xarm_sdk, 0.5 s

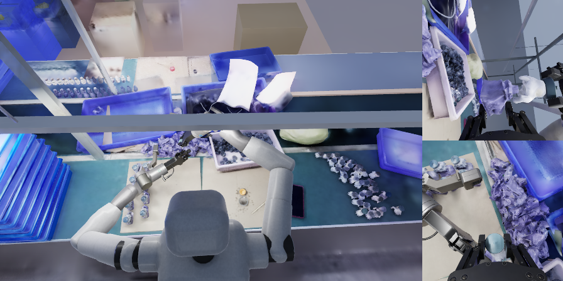R 510 98 258, 18 56 -81, 96 -27 3, 28. L 483 66 184, 56 -83 0, 0 0 100, 30. Camera -93 -19 1209, 53 -3 -85, -4 -100 0
right.set_servo_cartesian([510.1, 97.7, 258.1, 178.2, -36.1, 75.4])
right.set_gripper_position(323)
left.set_servo_cartesian([483.4, 65.5, 184.3, 90.1, -0.1, 33.8])
left.set_gripper_position(347)

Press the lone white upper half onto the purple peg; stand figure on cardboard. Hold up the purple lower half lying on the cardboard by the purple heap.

right.set_servo_cartesian([512.2, 94.1, 243.9, 178.4, -35.4, 79.9])
right.set_gripper_position(0)
left.set_servo_cartesian([483.1, 65.5, 183.7, 90.2, -0.2, 33.7])
left.set_gripper_position(0)
